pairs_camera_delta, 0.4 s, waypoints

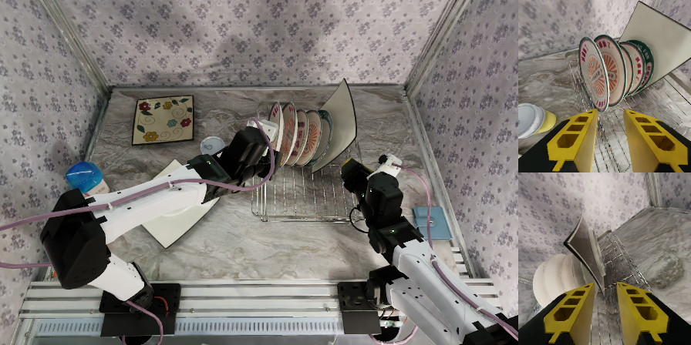R 255 -20 799, -3 -67 74, 81 41 41, 27. L 26 -50 782, 44 -29 85, 88 34 -34, 31. Camera 852, -1 -50 -87

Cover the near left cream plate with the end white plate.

R: position x=-19 y=-5 z=-7 rotation rx=+5.7 ry=+9.7 rz=-2.9 grip=+1 | L: position x=+0 y=+0 z=+0 rotation rx=+0.0 ry=+0.0 rz=+0.0 grip=+1
